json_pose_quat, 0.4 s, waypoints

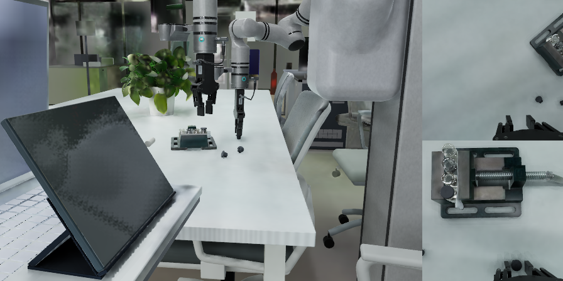R 262 -282 33, 1 1 -100, 20 -98 -1, 30. L 333 35 145, 0 0 -100, -47 -88 0, 30. Camera 207 1005 283, 11 -97 -22, -99 -11 0
{"right": {"position": [0.262, -0.282, 0.033], "rotation": [0.004, -0.995, -0.100, -0.005], "gripper": 0.030}, "left": {"position": [0.333, 0.035, 0.145], "rotation": [0.001, 0.970, -0.242, 0.002], "gripper": 0.030}}

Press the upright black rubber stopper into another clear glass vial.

{"right": {"position": [0.262, -0.283, 0.022], "rotation": [-0.001, -0.994, -0.108, -0.003]}, "left": {"position": [0.332, 0.035, 0.145], "rotation": [0.000, 0.970, -0.243, 0.004], "gripper": 0.031}}
